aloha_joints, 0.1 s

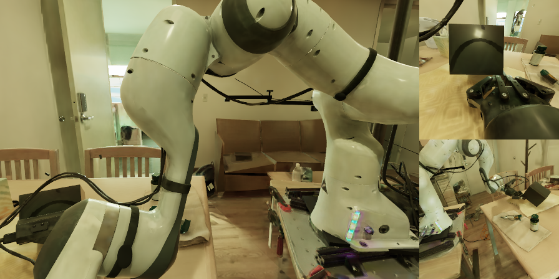R joints 20 57 12 -97 -99 98 -27, 658 117 71, 60 -76 -23, -78 -62 1, 10. Camera 270 507 415, 15 -96 -22, -99 -16 1
[0.353, 0.999, 0.218, -1.693, -1.728, 1.712, -0.471, 0.11]

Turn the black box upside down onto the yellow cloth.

[0.301, 0.971, 0.252, -1.707, -1.694, 1.838, -0.507, 0.12]
